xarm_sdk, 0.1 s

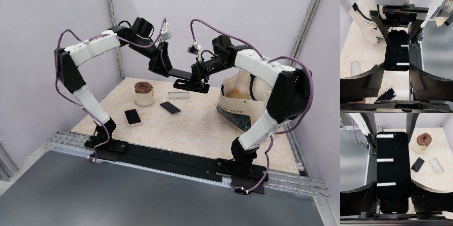R 185 -45 292, 3 89 -45, 100 -4 -3, 75. L 184 45 343, 2 -91 -42, -100 -4 3, 72. Camera -570 -147 668, 79 20 -57, 24 -97 0
right.set_servo_cartesian([185.4, -45.5, 292.3, -176.4, -63.0, 84.3])
right.set_gripper_position(741)
left.set_servo_cartesian([184.5, 44.7, 343.4, 175.3, -64.9, -83.6])
left.set_gripper_position(704)

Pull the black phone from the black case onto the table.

right.set_servo_cartesian([178.2, -85.1, 294.5, -177.6, -63.6, 87.3])
right.set_gripper_position(592)
left.set_servo_cartesian([179.9, 78.4, 336.2, 182.0, -68.6, -91.8])
left.set_gripper_position(567)
